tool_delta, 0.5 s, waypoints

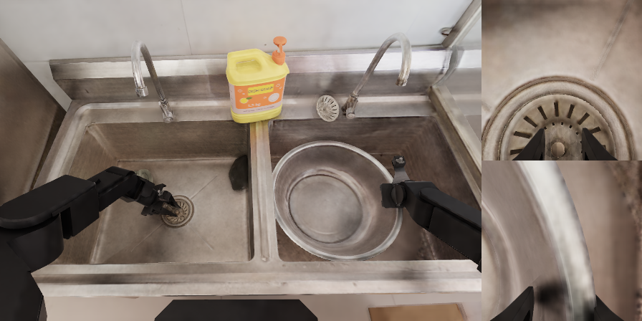R 437 740 296, 17 93 33, 98 -16 -5, 34. L -231 820 283, 68 70 -20, -28 0 -96, 25. Camera 836, -2 87 50, 100 2 0

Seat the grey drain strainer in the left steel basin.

R501494499502500498495 L509496456503501498501
